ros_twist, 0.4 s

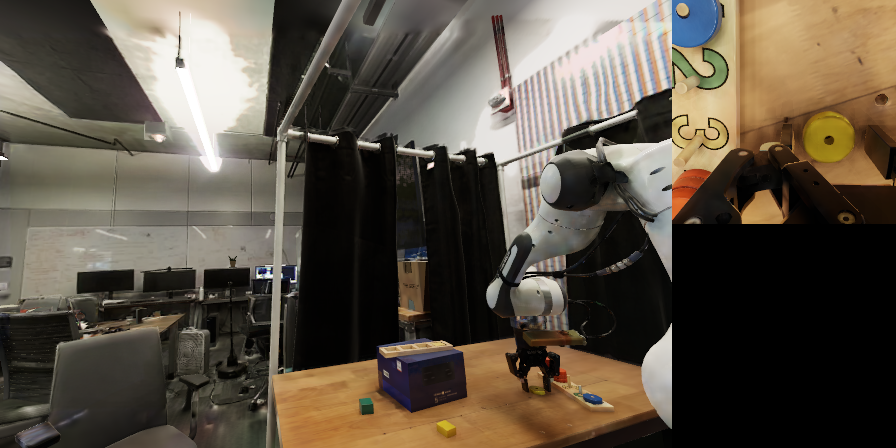R 488 -343 11, 0 0 -100, 45 89 0, 53. Camera -63 498 392, 91 -40 14, -39 -92 -4

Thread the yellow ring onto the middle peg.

twist: {linear: {x: 0.000, y: 0.000, z: 0.001}, angular: {x: 0.01, y: 0.01, z: 0.00}}
gripper: {position: 0.008}
